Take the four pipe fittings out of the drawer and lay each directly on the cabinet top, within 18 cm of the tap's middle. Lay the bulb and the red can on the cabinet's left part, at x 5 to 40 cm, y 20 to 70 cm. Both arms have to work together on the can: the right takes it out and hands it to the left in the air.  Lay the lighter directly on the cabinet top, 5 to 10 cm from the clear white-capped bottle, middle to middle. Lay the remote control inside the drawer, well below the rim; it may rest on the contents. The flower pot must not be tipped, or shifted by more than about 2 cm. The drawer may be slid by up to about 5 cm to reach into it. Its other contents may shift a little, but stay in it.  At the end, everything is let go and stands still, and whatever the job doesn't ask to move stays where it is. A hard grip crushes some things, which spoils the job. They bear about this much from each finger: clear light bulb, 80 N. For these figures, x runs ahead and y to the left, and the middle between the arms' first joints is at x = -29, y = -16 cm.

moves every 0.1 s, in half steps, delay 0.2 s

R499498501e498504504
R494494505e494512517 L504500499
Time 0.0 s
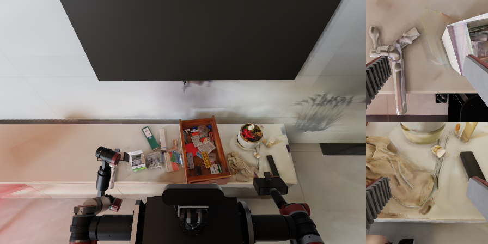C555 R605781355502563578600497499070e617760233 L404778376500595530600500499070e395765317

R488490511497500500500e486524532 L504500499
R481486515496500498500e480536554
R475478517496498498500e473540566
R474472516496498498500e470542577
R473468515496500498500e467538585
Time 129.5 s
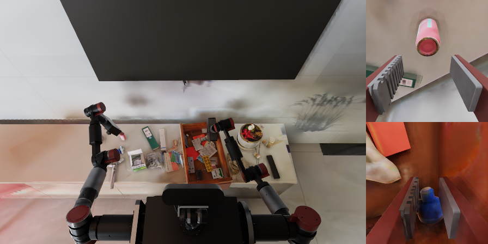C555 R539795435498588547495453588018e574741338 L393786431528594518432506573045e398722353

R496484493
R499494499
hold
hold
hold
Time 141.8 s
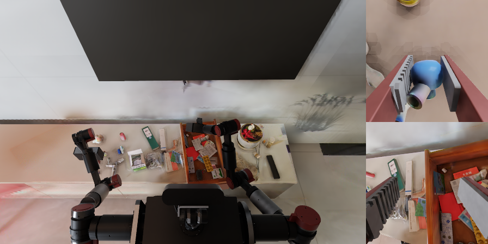C555 R510740406468577555594534506054e555738330 L359801385500600499400500501025e395754331

hold
L500512500
L500524500500500503490
L500522497e528502504
L500516497e532496511
L501512501
L501508501500500500521
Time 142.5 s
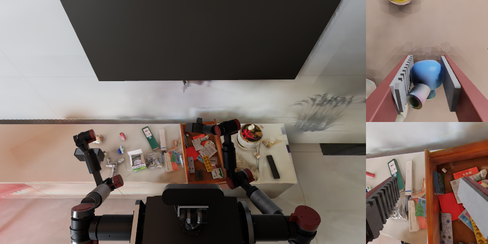C555 R510740406468577555594534506054e555738330 L358804384498600499400498502025e397754331

L500502500500500500521
L500500500500500500513
hold
hold
hold
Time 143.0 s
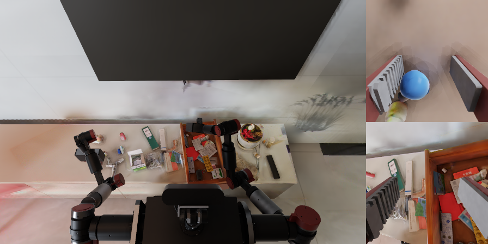C555 R510740406468577555594534506054e555738330 L358805385498600499400498501045e399754331

hold
L500488500
L500476500
L500472500e519482521
L500472500e523480522
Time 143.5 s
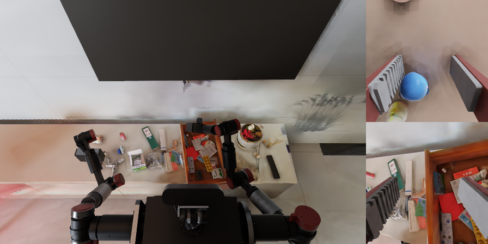C555 R510740406468577555594534506054e555738330 L358804384498600499400498501045e399754332

L503470503
L501480501
L501480501
L500474500
L500472500e512482516
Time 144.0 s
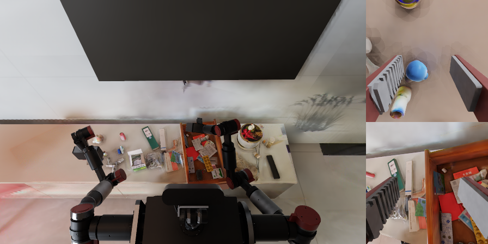C555 R510740406468577555594534506054e555738330 L358798384498600499400498501045e402750336

L500472500e513482517
L501476501
L501478501
L500476500
L500484500
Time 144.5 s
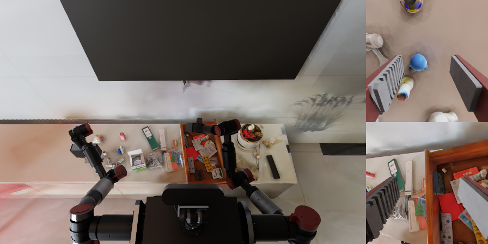C555 R510740406468577555594534506054e555738330 L358791384498600499400498501045e403747339

L500496500
hold
hold
R521512502e510510499
R576542503493502498500e537532499
R647578497487502495500e572556496
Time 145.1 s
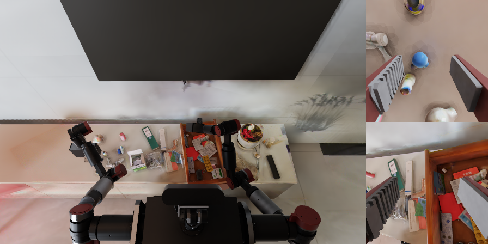C555 R510740406468577555594534507054e557740330 L358789384499600499400499501045e403746340

R703602484486500491500e604576486
R734614458486500485500e621584469
R735606432488500481500e628580452
R710586417491496478500e621566445
R664560421494496479500e598546447
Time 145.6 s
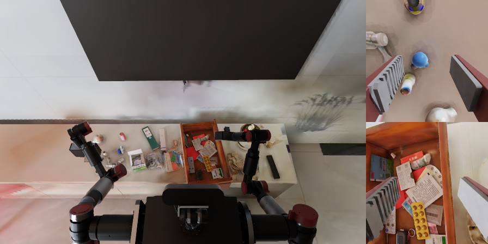C555 R556762400474585547596526505054e577755326 L358789384499600499400499501045e403746340

R600534446496498484500e561526465
R539512477497498494500e523508487
R507502496
hold
hold
